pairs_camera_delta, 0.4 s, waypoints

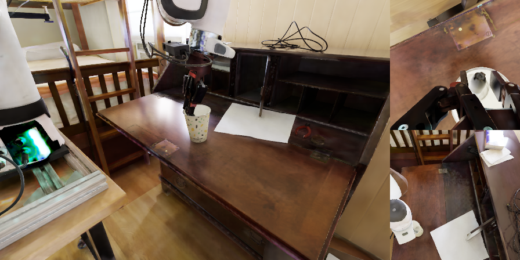R -20 -68 596, -24 90 37, -36 -44 82, 35. Camera 344, -1 -88 -48

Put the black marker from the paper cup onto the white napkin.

position x=+0 y=-1 z=+0 rotation rx=+0.3 ry=-0.4 rz=+0.1 grip=-35
